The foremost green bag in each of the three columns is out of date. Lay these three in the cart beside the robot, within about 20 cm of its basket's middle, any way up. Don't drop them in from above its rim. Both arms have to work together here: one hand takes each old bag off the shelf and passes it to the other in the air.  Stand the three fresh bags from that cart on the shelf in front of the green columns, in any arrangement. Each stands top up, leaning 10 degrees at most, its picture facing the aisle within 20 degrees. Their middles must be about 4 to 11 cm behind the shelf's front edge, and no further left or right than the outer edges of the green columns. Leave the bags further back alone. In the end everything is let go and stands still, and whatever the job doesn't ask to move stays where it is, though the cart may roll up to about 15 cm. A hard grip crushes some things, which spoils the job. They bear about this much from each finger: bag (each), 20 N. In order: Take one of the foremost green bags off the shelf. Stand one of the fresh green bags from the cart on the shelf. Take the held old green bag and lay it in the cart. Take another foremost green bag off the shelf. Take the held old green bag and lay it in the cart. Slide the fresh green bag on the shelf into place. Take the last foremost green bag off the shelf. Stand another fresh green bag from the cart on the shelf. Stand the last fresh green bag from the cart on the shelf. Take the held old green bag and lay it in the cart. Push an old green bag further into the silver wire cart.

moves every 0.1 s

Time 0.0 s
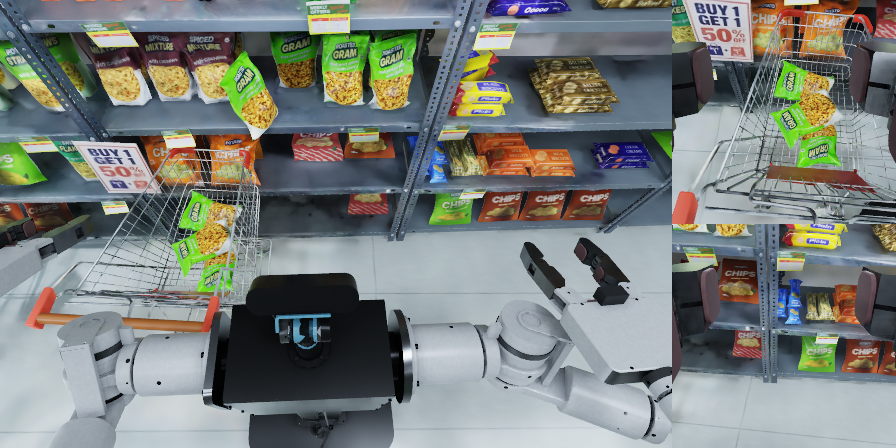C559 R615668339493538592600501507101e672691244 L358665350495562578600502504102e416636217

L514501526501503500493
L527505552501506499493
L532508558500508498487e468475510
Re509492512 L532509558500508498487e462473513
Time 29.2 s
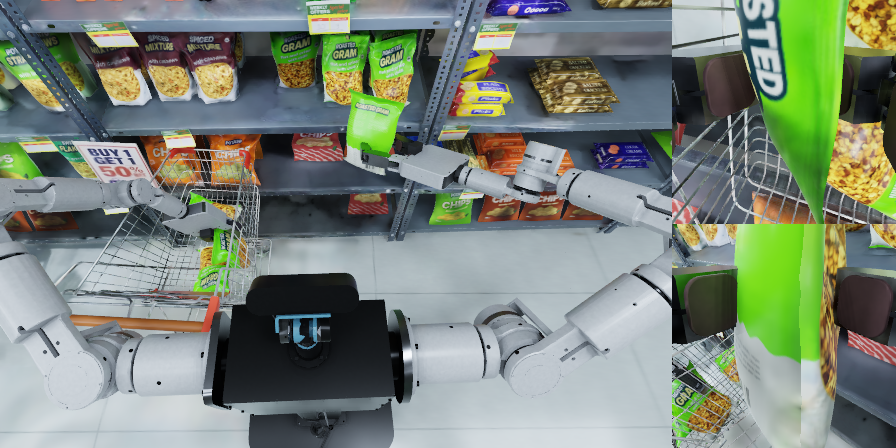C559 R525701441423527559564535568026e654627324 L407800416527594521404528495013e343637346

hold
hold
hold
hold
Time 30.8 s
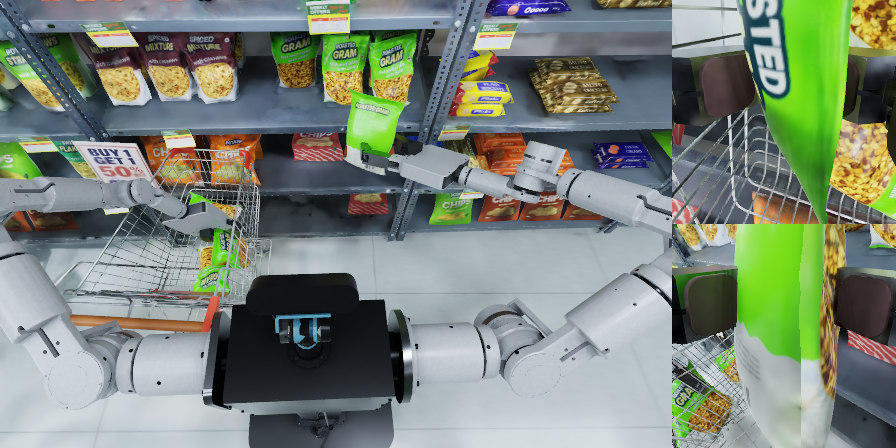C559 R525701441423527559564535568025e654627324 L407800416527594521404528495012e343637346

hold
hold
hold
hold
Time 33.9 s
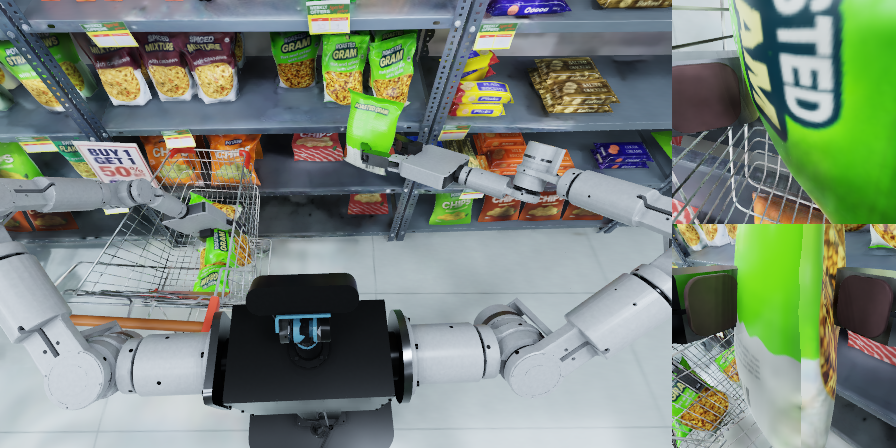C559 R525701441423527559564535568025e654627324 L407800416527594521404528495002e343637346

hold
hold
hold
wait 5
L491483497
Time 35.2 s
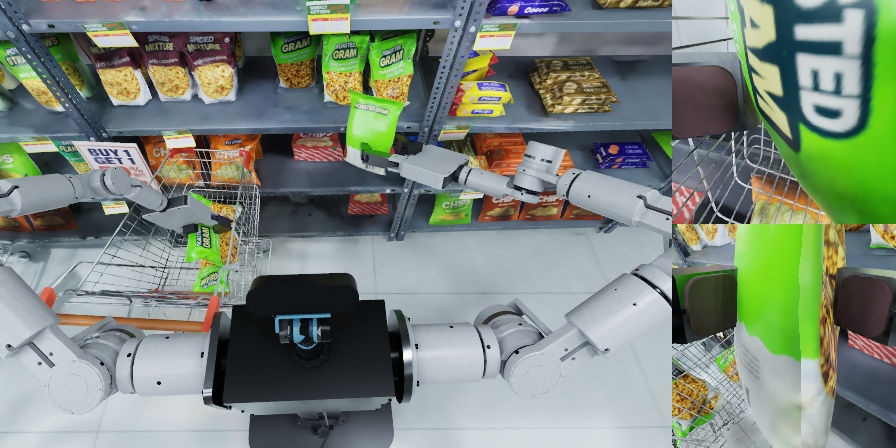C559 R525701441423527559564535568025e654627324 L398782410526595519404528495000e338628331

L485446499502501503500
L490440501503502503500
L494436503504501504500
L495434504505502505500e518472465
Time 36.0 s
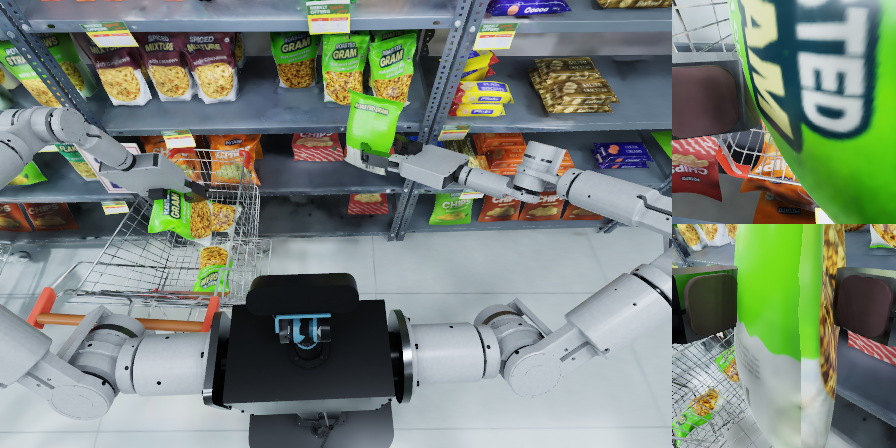C559 R525701441423527559564535568025e654627324 L392730410514596526401513504000e351608306

L512437514507509508500
L525447522508513511500
L536456528509517513500
L543465531509519513500
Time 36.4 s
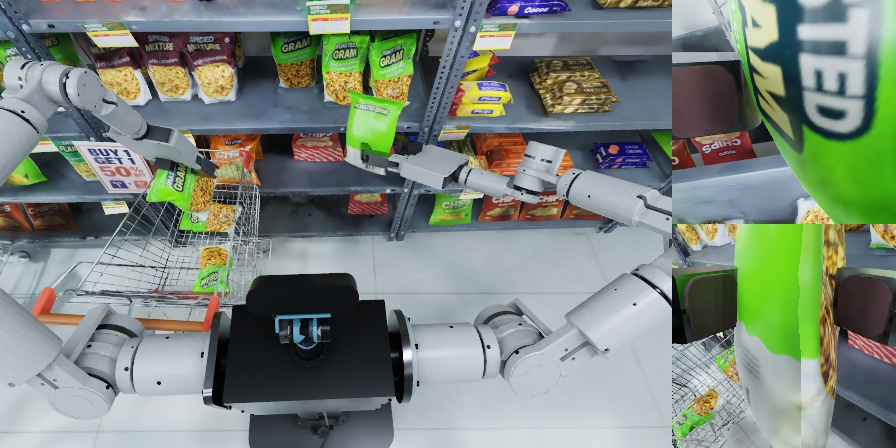C559 R525701441423527559564535568025e654627324 L404707421504593536404495526000e366603306

L546471533509521513500
L548477534509522514500
L549482535509521513500e543500515
L549489534508521512500
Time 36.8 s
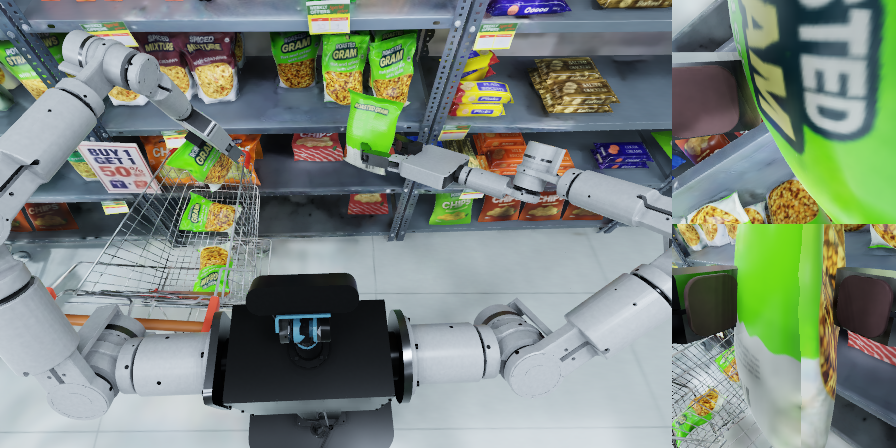C559 R525701441423527559564535568025e654627324 L423698437499588547421471553000e383602314

L548494534508522512500
L549500533507522512500
L549503532506521512500
L549504533506521511500
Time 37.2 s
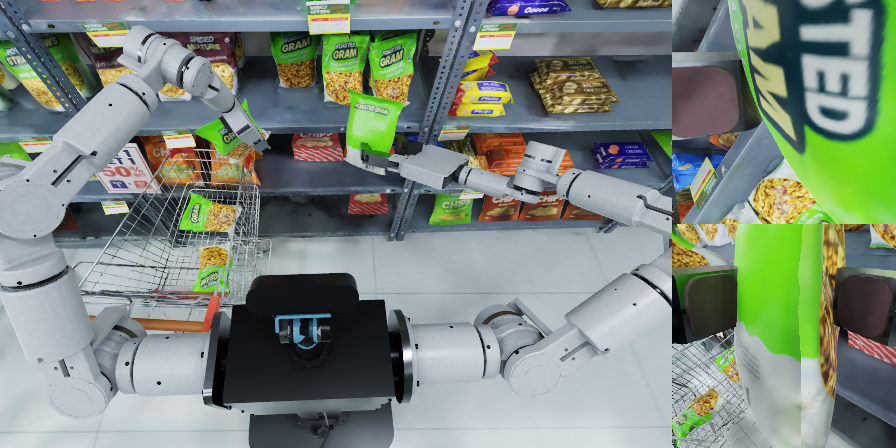C559 R525701441423527559564535568025e654627324 L443697453500583556450452572000e395606324

L549504533507522511500
L548504533507522511500
L549504533506521511500
L528503518503511506500
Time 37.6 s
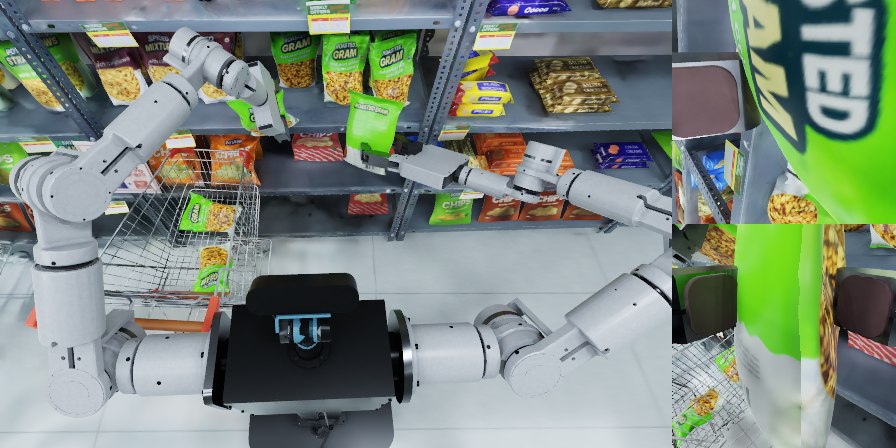C559 R525701441423527559564535568025e654627324 L462698467505578562482439577000e404612334

L507503503
hold
hold
hold
L505502512504501503500
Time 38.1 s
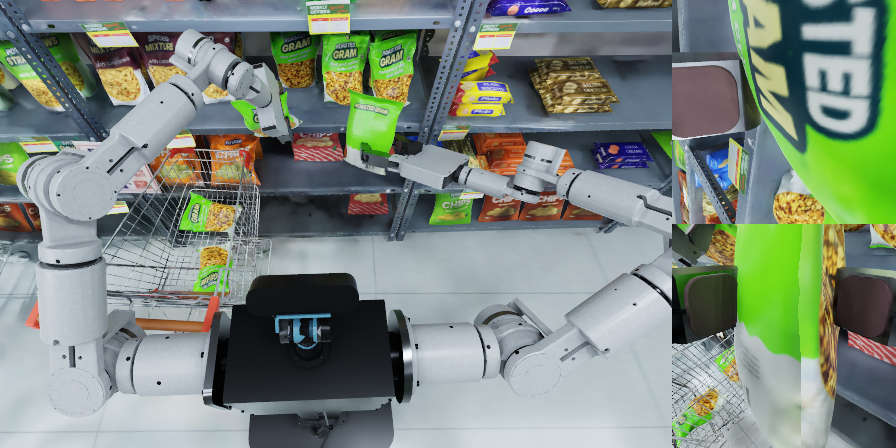C559 R525701441423527559564535568025e654627324 L464698468505577563483438577000e406614335

L510503524507502506500
L511505526507502508500
L513506526508502508500
L512507524507501506500
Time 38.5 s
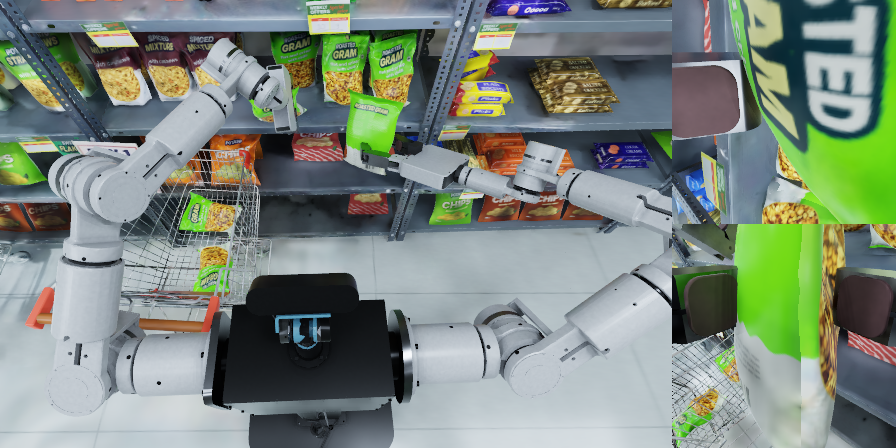C559 R525701441423527559564535568025e654627324 L468700480499570571492429570000e416619337

L510507522506501506500
L506509514503501504500
L502512506
L500505502500500500540
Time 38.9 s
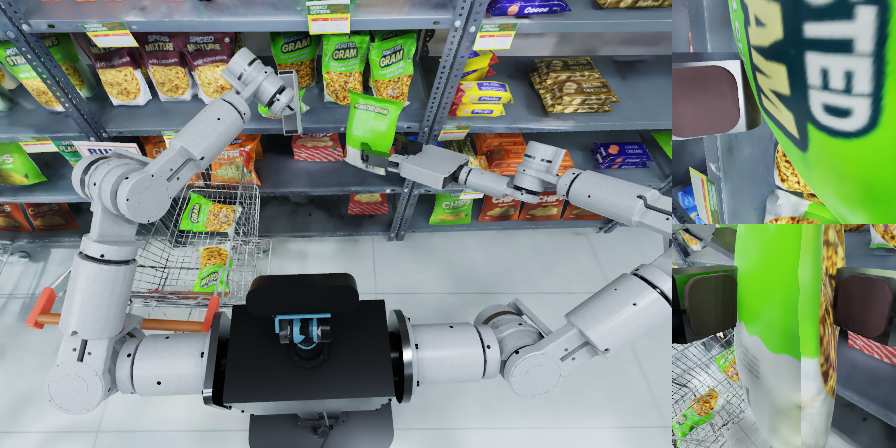C559 R525701441423527559564535568025e654627324 L471704485497567574496426567007e421623340

L500499498500500500540
L500497497500500500540
L500497496500500500514
L500498497
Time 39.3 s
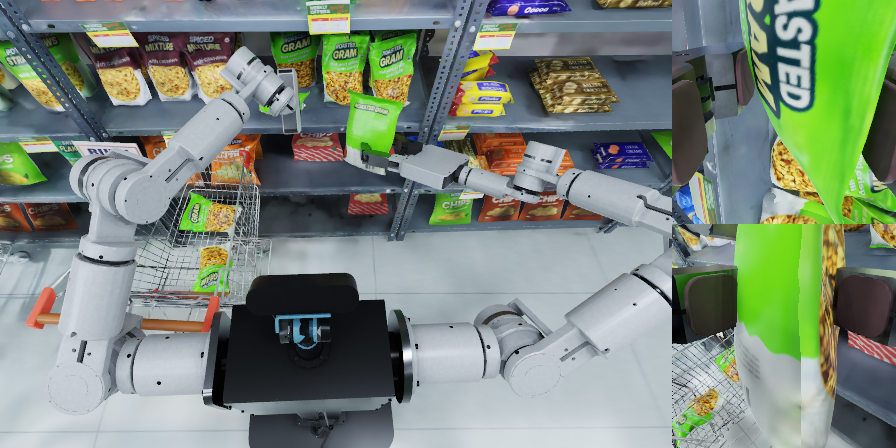C559 R525701441423527559564535568025e654627324 L470702485496567574496426567057e421622339

L500498498e494499503
L500493498500500500515e494499503
L502489497500500499516
L501486498500500500519
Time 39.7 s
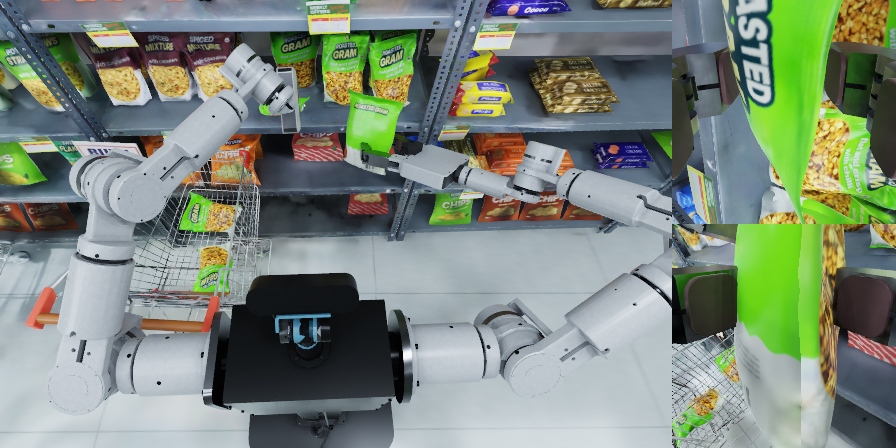C559 R525701441423527559564535568025e654627324 L470699484496567574497426567077e420622339

L501486498500500500515
L501486498500500500519
L501486497500500500515
L497488506502500500500
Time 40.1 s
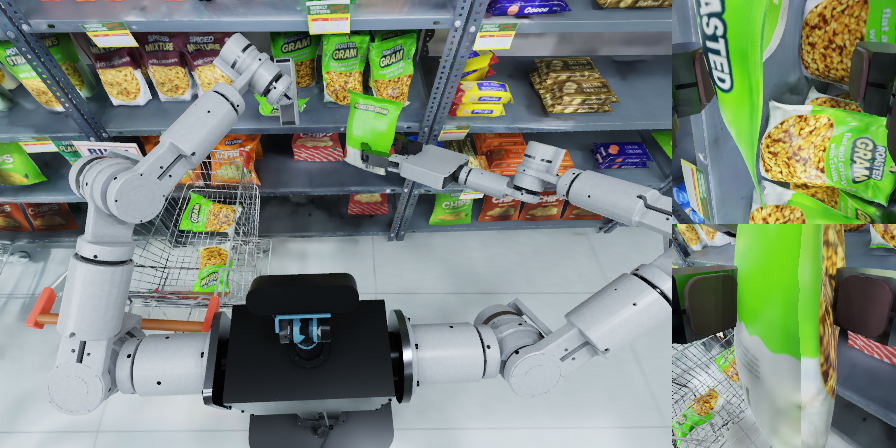C559 R525701441423527559564535568025e654627324 L469693483496567574496425566102e420621339

L491489514
L491492514502500500500
L492494513
L492495512502500500500
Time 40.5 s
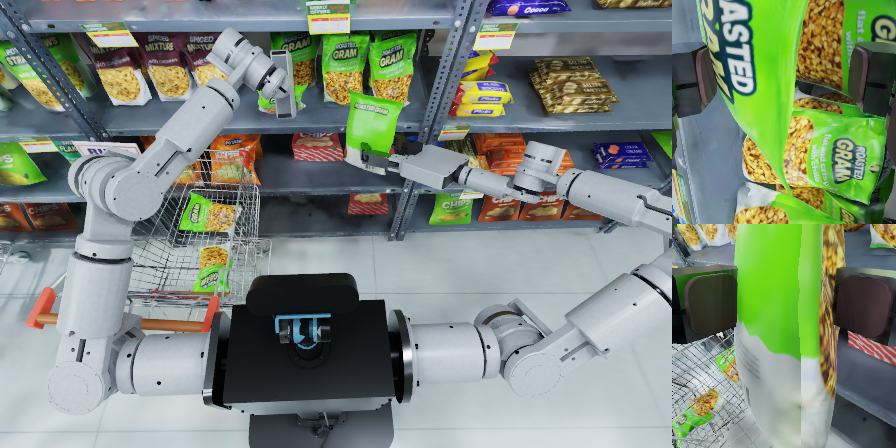C559 R525701441423527559564535568025e654627324 L467689488497564577497423564102e418622340

L493496513
L493496511e494503508
L494498510501500500500
L496499509
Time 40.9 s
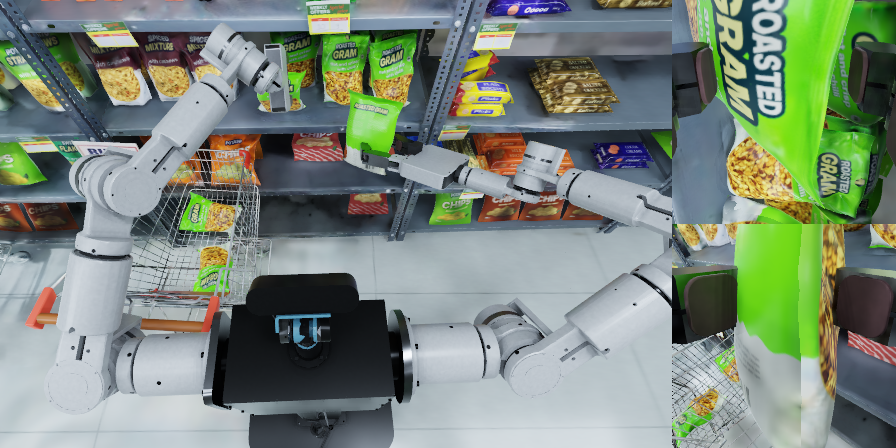C559 R525701441423527559564535568025e654627324 L463687493496563578497422563102e416623343

L495499508501500500500
L496499508
L495499508502500500500
L495500509
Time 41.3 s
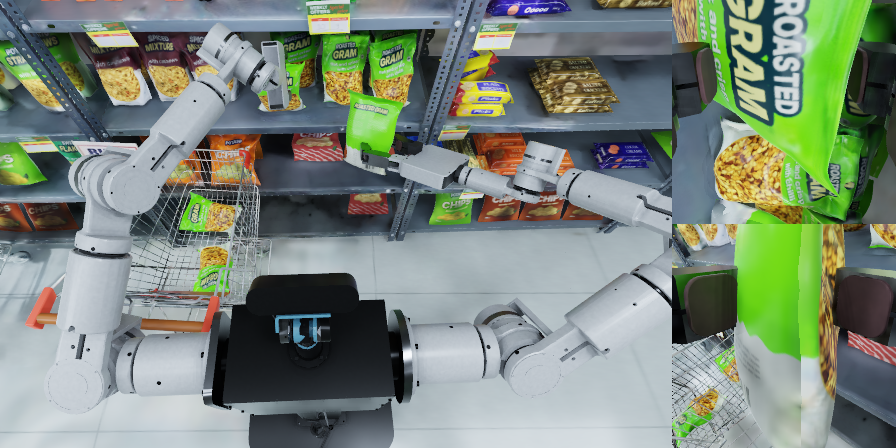C559 R525701441423527559564535568025e654627324 L462686497497561579497420561102e415624344

L494501508
L497501505
hold
hold
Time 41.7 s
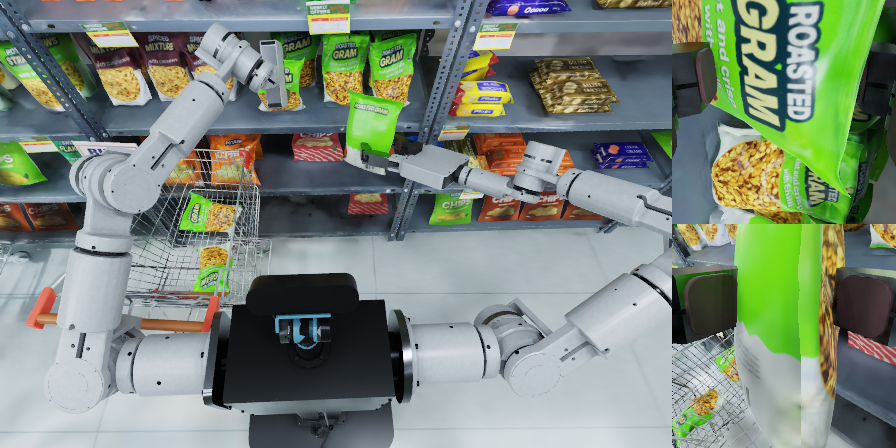C559 R525701441423527559564535568025e654627324 L461687499497561579497420561102e415624345

hold
hold
L500498501504500500500
L500495503508500500500
L499494503509500501500
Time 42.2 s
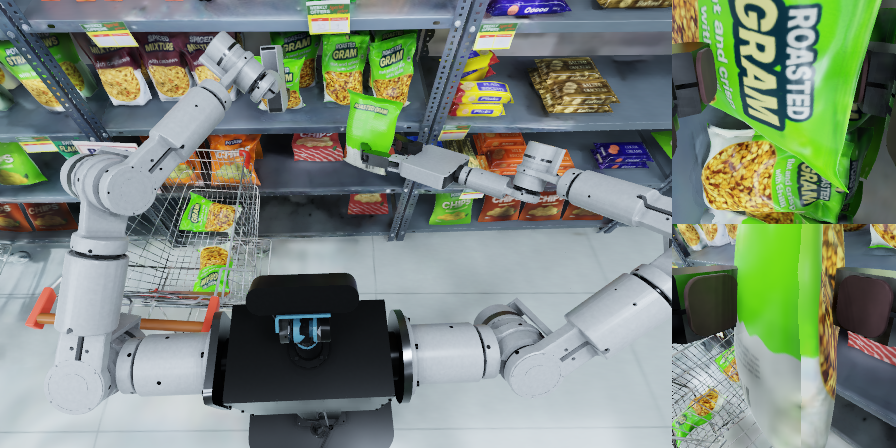C559 R525701441423527559564535568025e654627324 L460686500496555584496416554102e415622342

L499493503509500501500
L498494503508500501500
L498494503508500501500
L499494503508500501500
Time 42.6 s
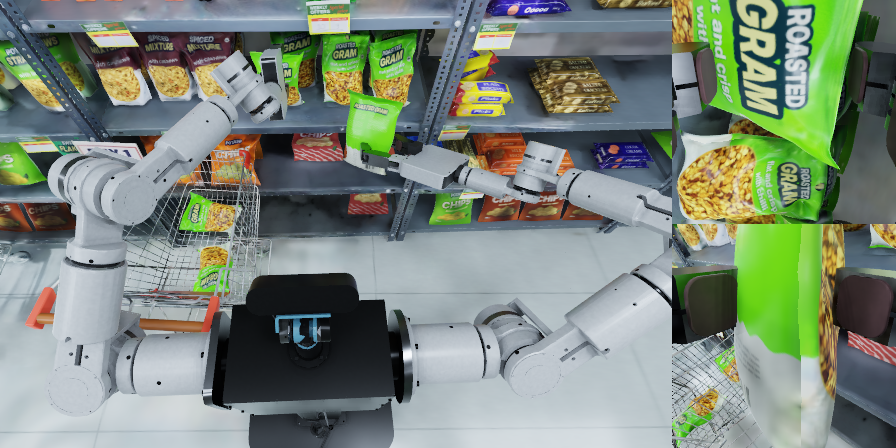C559 R525701441423527559564535568025e654627324 L460683502495543590496410543102e419619336

L499494503508500501500
L500496502505500501500
hold
Le496499503
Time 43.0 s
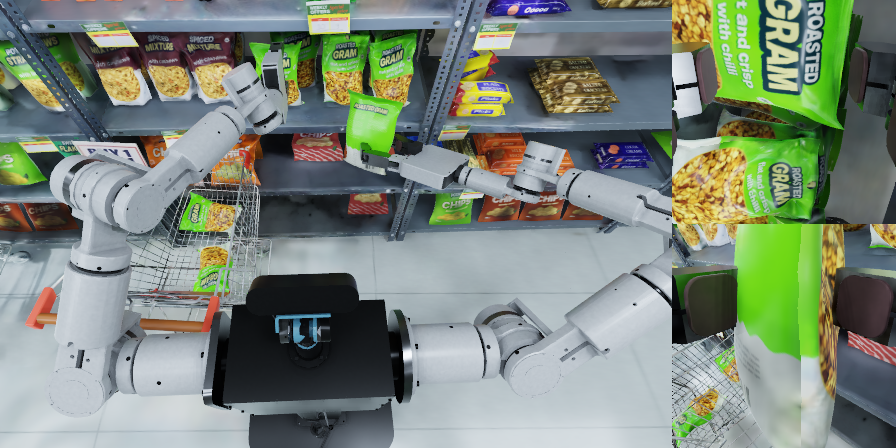C559 R525701441423527559564535568025e654627324 L460681502495537593498407537102e423619333

Le495499503
hold
hold
hold
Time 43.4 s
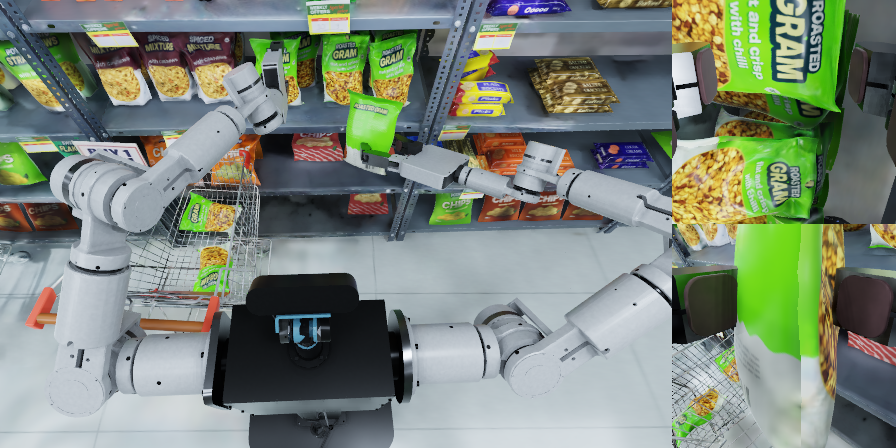C559 R525701441423527559564535568025e654627324 L460681502495537593498407537102e422619334

hold
hold
hold
hold
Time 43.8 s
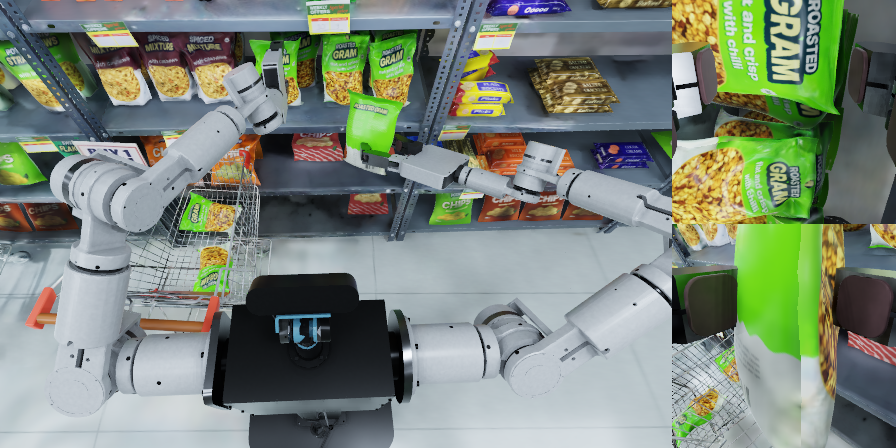C559 R525701441423527559564535568025e654627324 L460681502495537593499407537102e422618332

hold
L500499477
L501497454
L501492448
L502492448
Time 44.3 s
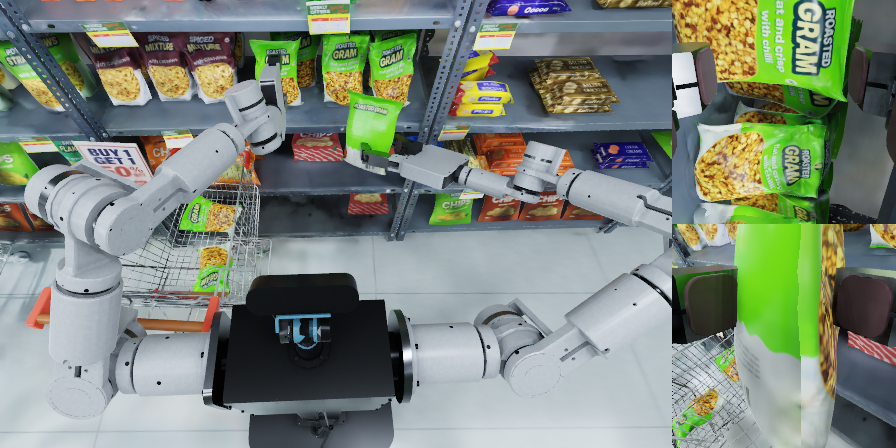C559 R525701441423527559564535568025e654627324 L460681484494538592498407538102e423611318

L498495448499499499500
L493498448498497498500e490484463
L484504449495493495493e485486472
L477510450493490492493
